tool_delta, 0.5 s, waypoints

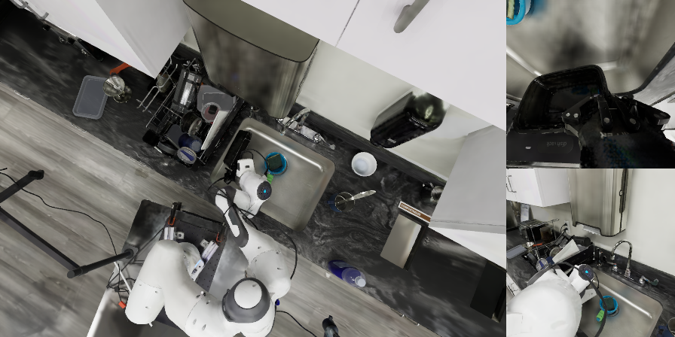R -119 1186 197, -47 79 38, -65 -2 -76, 11. Camera 1346, 0 99 16, 100 0 0

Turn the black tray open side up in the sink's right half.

R574475432511565493489
